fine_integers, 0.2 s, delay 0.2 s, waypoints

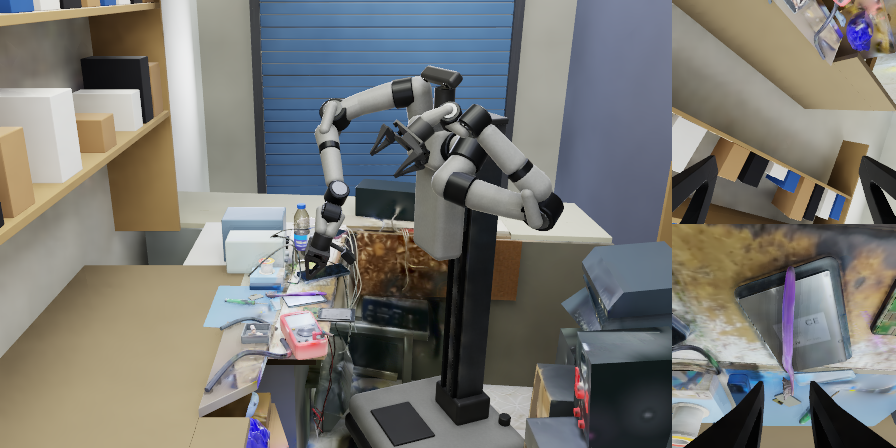R 393 -18 78, 31 -11 -94, 34 94 0, 29. L 280 250 469, 78 -2 -63, -31 85 -42, 89. Camera 920 1636 866, -33 -88 -34, -94 35 0
39299,-1754,7788,4808,27645,-842,2858,28013,25013,46949,-6053,21894,-3175,8917

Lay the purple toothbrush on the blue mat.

39762,-1804,6621,4796,27565,-874,2896,28013,25013,46949,-6053,21894,-3175,8917
